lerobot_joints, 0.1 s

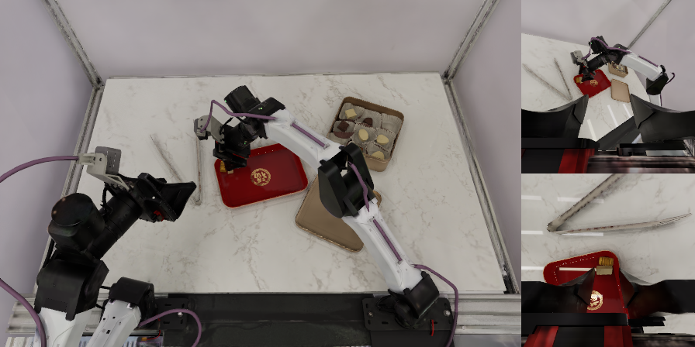R joints 40 149 138 -51 -30 -46, 404 125 47, -2 65 -76, 100 6 2, 49. L joints -12 23 45 -30 18 -28, 183 194 312, 85 -51 -13, -38 -78 50, 87. Camera -169 7 955, 50 3 -86, 0 -100 -3
{"right_j1.pos": 39.9, "right_j2.pos": 149.3, "right_j3.pos": 137.6, "right_j4.pos": -50.6, "right_j5.pos": -29.5, "right_j6.pos": -45.6, "right_grip.pos": 56, "left_j1.pos": -12.2, "left_j2.pos": 23.0, "left_j3.pos": 44.9, "left_j4.pos": -29.8, "left_j5.pos": 17.9, "left_j6.pos": -27.5, "left_grip.pos": 100}

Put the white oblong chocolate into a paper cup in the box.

{"right_j1.pos": 39.8, "right_j2.pos": 149.0, "right_j3.pos": 137.3, "right_j4.pos": -51.3, "right_j5.pos": -29.3, "right_j6.pos": -45.6, "right_grip.pos": 56, "left_j1.pos": -12.2, "left_j2.pos": 23.0, "left_j3.pos": 44.9, "left_j4.pos": -29.8, "left_j5.pos": 17.9, "left_j6.pos": -27.5, "left_grip.pos": 100}
